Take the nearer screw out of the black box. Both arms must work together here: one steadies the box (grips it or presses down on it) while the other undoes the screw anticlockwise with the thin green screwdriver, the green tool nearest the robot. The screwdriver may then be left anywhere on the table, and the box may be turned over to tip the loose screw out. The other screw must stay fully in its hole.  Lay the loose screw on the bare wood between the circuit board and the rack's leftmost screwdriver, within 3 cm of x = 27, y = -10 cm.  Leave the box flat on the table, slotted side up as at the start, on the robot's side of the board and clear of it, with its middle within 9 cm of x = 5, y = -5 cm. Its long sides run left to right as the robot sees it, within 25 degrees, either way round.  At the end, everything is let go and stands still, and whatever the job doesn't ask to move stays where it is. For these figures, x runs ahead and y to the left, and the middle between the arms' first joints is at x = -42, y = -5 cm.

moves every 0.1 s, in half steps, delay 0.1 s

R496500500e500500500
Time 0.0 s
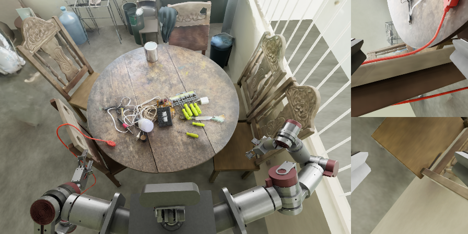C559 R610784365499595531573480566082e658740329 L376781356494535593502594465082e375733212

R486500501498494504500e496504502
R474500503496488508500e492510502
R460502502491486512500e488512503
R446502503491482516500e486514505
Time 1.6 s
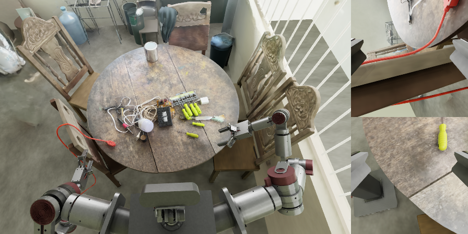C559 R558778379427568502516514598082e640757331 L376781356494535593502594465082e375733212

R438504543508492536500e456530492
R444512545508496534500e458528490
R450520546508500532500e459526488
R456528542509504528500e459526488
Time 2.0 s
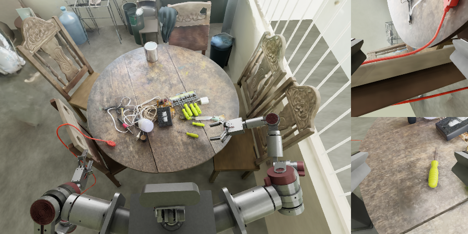C559 R546780389412547503508509599082e632763329 L376781356494535593502594465082e375733212

R460536536507506524500e461524486
R465544530505506522500e463520488
R469550527505506518500e465518488
R471552521503508514500e467516488
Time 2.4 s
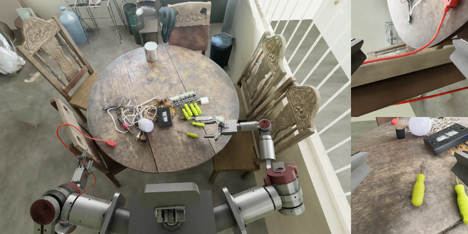C559 R539788397406532509511503599082e625767326 L376781356494535593502594465082e375733212

R473550515504508510500e471514487
R476548509504506508500e474512489
R480542505502506506500e476510491
R484536501500504504500e480508491
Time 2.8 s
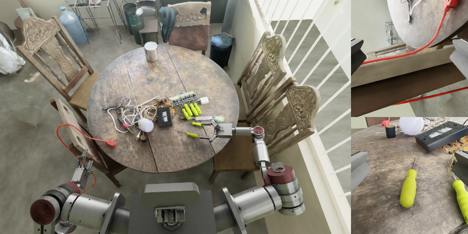C559 R535798401404525516516499599082e619770324 L376781356494535593502594465082e375733212

R486526497500502504500e486506493
R490514498e492504496
R494504498e496502496
hold
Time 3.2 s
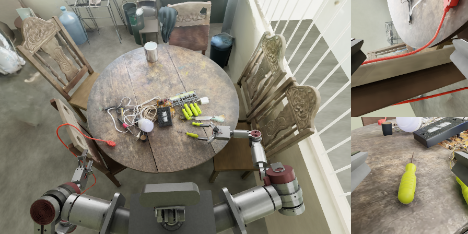C559 R533803402404523518518500598082e617771324 L376781356494535593502594465082e375733212

hold
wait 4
R492508502500504502488
R484518501502508504487
R480524497500508504491
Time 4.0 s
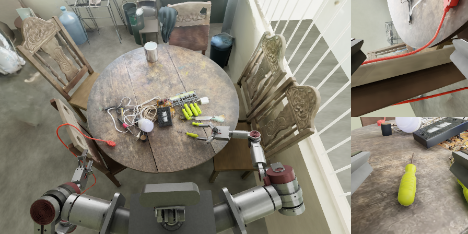C559 R532804402404522519520499598075e616771323 L376781356494535593502594465082e375733212

R480524497500508504500
R480522499500506504500
R478522499500506504500
R482516501500506504500
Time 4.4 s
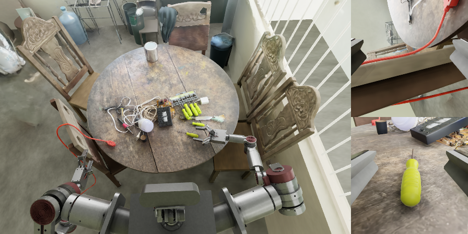C559 R528808402405519524525499597070e612773319 L376781356494535593502594465082e375733212

R488520499500504502495
R490526502500502502495
R492528502
R492518502
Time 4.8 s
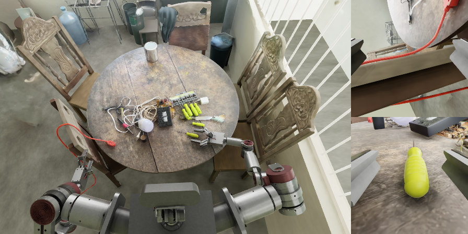C559 R526814401405518527527499596066e610774319 L376781356494535593502594465082e375733212

R494512502
R496512502
R498506502500500500460
R500500502500500500460
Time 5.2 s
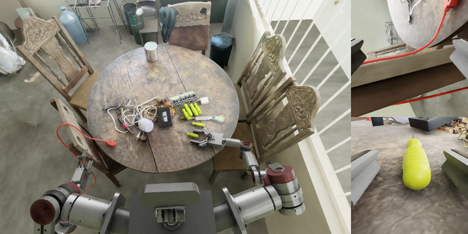C559 R525817402405518527527500596060e608773321 L376781356494535593502594465082e375733212

R500500500500500500460
R500500500500500500466
R500500500500500500479
R500500500500500500479
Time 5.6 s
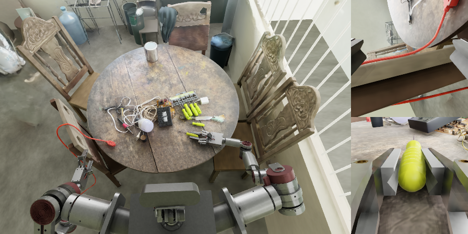C559 R525816402405517527528500596022e608773321 L376781356494535593502594465082e375733212

R500500500500500500479
R500490500
R500482500
R506460500
R512444499
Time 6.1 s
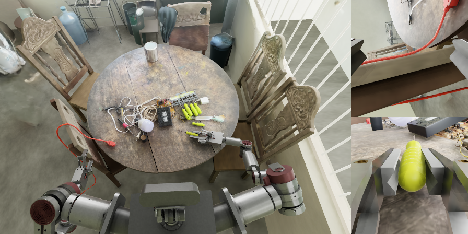C559 R524813402405517527528500596022e609773320 L376781356494535593502594465082e375733212

R518430499
R522424499
R514456499
R506490498
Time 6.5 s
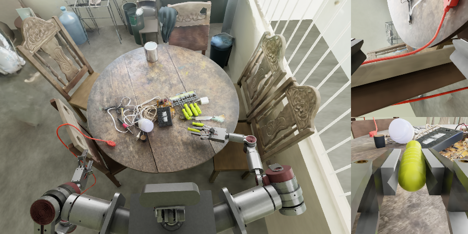C559 R527798402405516527528500596022e612775316 L376781356494535593502594465082e375733212

hold
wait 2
L502500502500500498500e500504502
L507500512502498492500e498516508
L517498527507496482500e497534518
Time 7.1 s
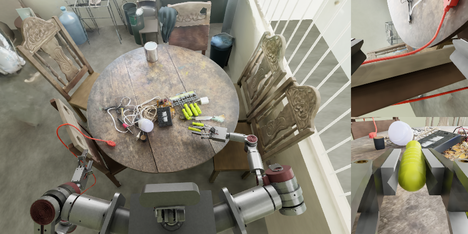C559 R527797403405516527528500596022e613775315 L377781357495535593503594465082e375734212

L526498539509494472500e495550528
L536496552512492467500e494564538
L547496562514492461500e496574550
L559496573512494455500e495582564
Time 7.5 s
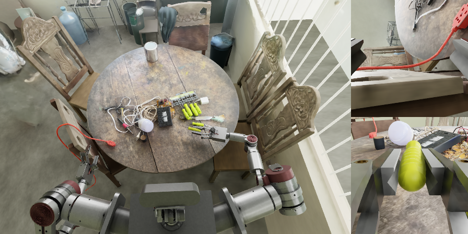C559 R527797403405516527528500596022e613775315 L383781365496530595525593472082e374744219

L570496583512498453500e496588578
L584496590511500446500e500588592
L596492595506502450500e503586606
L610490597504504450500e504580620
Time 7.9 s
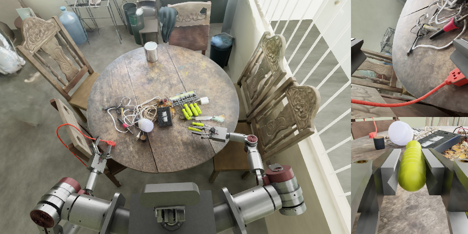C559 R527797403405516527528500596022e613775315 L398781382504524597557579479082e374761235

L619486600502506450500e508572633
L626482598498510456500e511560643
L632478594496512462500e515546649
L632476590494514468500e517530653
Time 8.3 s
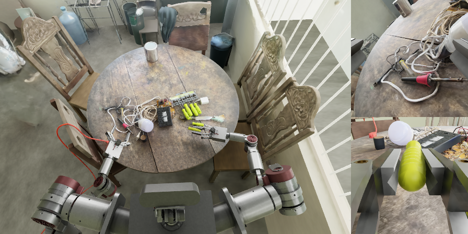C559 R527797403405516527528500596022e613775315 L422781401516522596580554474082e375774261

L626472586493514476500e519514655
L616470582491512480500e521498653
L602468577491510488500e521482647
L587466572490508494500e521470639
